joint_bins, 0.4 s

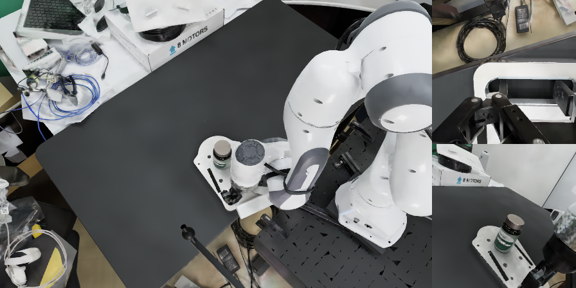R joints 32 18 4 -157 -18 175 74, 288 239 20, -1 0 -100, 35 93 0, 51. Camera 118 527 1034, 32 -33 -89, -71 -70 0

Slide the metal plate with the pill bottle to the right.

131 132 124 129 127 131 129 159
